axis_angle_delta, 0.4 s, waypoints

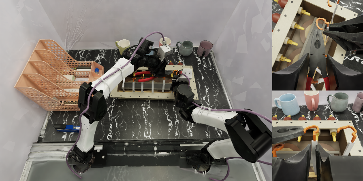R 388 -169 169, 100 -5 -7, -5 -100 -1, 10. L 400 -94 207, 18 -82 -55, -94 -31 15, 31. Camera -94 31 847, 51 2 -86, 1 -100 -2

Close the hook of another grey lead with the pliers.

right position: 0.0 0.3 0.0; rotation: -0.41 -0.07 0.91 0.7; gripper: 0.0
left position: -0.3 -1.5 0.6; rotation: -0.16 -0.97 -0.17 2.7; gripper: 0.4
